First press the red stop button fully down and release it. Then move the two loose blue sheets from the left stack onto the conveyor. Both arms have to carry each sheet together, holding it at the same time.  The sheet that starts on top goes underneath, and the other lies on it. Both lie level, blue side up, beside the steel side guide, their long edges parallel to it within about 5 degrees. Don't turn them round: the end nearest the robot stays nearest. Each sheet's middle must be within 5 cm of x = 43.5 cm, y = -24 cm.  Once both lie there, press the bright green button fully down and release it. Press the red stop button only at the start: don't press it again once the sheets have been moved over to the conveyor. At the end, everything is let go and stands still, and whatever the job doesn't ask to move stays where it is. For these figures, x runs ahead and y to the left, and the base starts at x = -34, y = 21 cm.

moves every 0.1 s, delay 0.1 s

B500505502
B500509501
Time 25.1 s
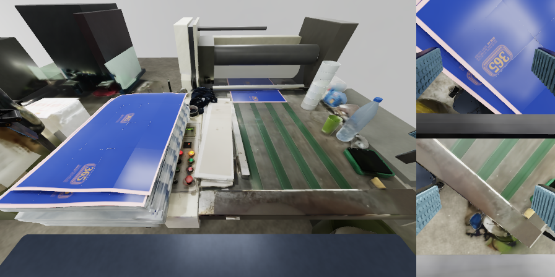C545 R625571310501595530575480563086 L377572310499596529573481565086 E500545

B499514500
B499517500
B499518500
B499518500
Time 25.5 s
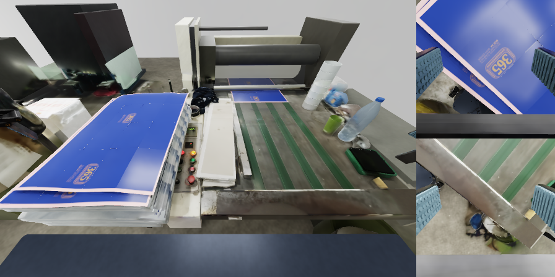C545 R623571309502595530575479562086 L375572312500596528574481565086 E500545

B499518500
B499518500
B499518500
B499518500
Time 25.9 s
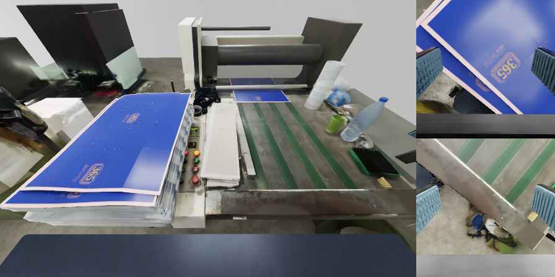C545 R624571309501595530575479563086 L376571309499596528573481565086 E500545

B499518500
B499518500
B499518500
B499518500
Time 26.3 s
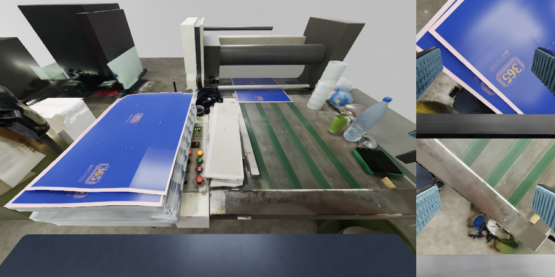C544 R629572308501595530575479563086 L381572309499596529574481565086 E500545

B499518500
B499518500
B499518500
B499518500
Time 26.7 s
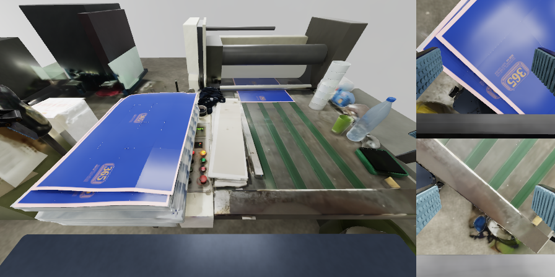C545 R624573309501595530575479563086 L376573311499596529574481565086 E500545

B499518500
B499513500
B499509500
hold
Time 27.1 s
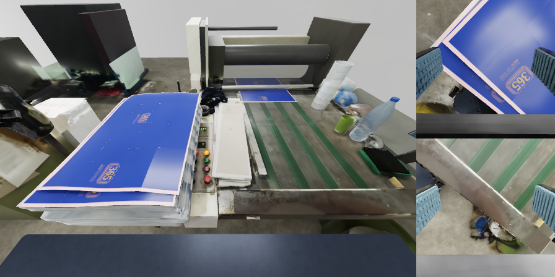C545 R623573309501595530575479563086 L375573310499596529574481565086 E500545

hold
hold
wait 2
R498501504500498499500
R493503514500494497500
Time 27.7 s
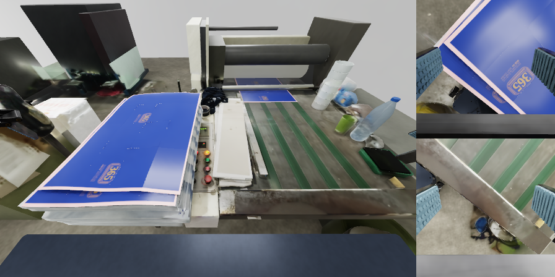C545 R624573309501596530575479563086 L375573310499596529574481565086 E500545

R486507527501488494500
R477513539501482491500
R467521548501476489500
R455530553501471488500
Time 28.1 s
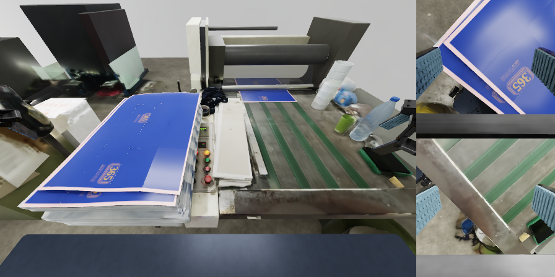C545 R616576322504595532557472577086 L375573310499596529574481565086 E500545

R442539554500466488500
R429549551500462489500
R416559544500459491500
R405566531500457493500
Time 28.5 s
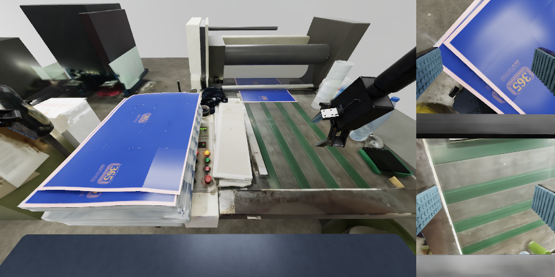C545 R590594344502594535505465594086 L375573310499596529574481565086 E500545

R396570515500456496500
R392570499500457499500
R393565484501460502500
R398557472501464505500
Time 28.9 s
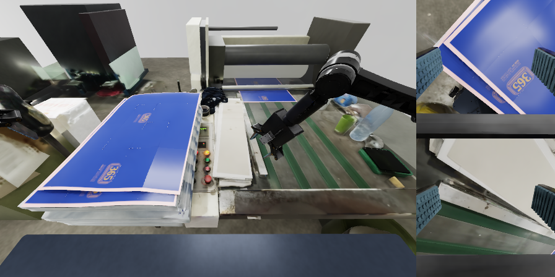C545 R547621349484593532446465576086 L375573310499596529574481565086 E500545

R408546464501468506500
R424534464501474506500
R444523469500482505500
R468513481500490503500
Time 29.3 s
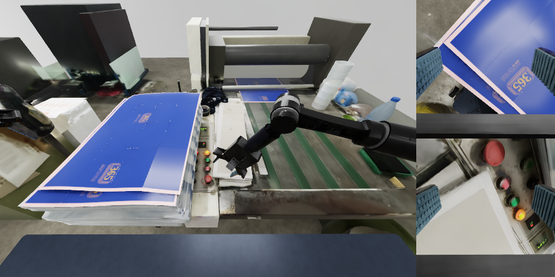C545 R512638336465591523422458547086 L375573310499596529574481565086 E500545

R488505492500496501500
R498501498
hold
hold
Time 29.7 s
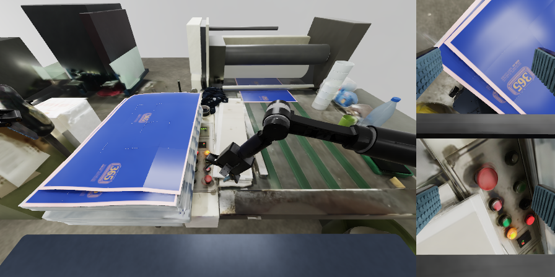C545 R506640332462590520420457542086 L375573310499596529574481565086 E500545

hold
R496504503500500500460
R493508506500500500460
R492509506500500500468
R492509505500500500487
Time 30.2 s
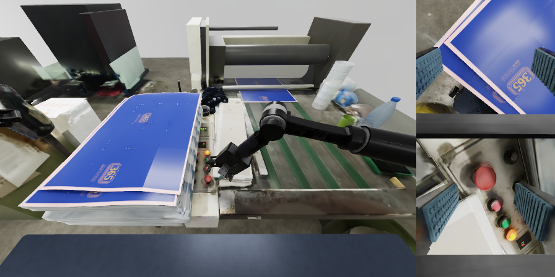C545 R504642334462590520420457542048 L375573310499596529574481565086 E500545

R495506504500500500506
R495505503500500500469
R495506503500500500466
R495507503500500500475
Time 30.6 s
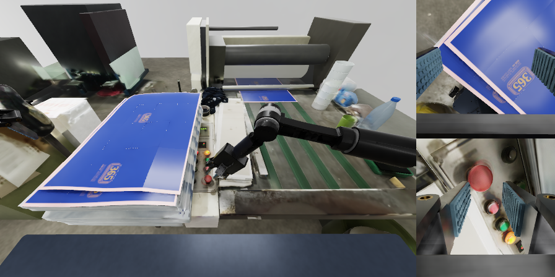C545 R502645336462590521420457542023 L375573310499596529574481565086 E500545

R495506503500500500495
R496505503500500500508
R496505503500500500506
R496505502
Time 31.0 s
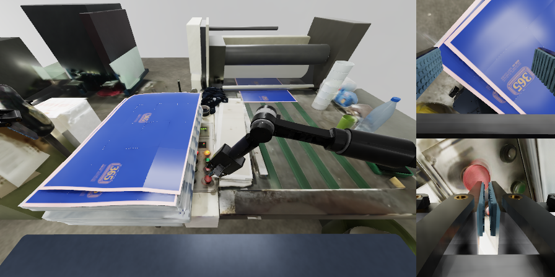C545 R500647337462590521420457542004 L375573310499596529574481565086 E500545

R497504502
R499504501500500500496
R499504500
R500504500
